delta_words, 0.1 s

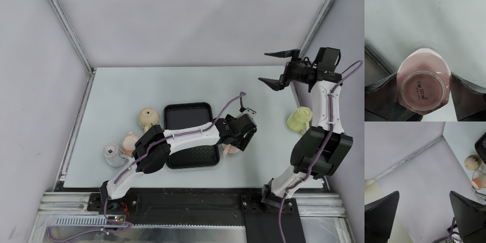R 295 601 596, -67 33 67, -9 85 -51, 86. L 205 862 435, 38 77 51, 81 0 -59, 78. Camera 947, -2 86 52, 100 2 0

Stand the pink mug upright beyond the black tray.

R right 0 tipaway 0 close 4 L left 8 up 64 away 38 tipnear 2 ccw 12 tipright 11 close 41
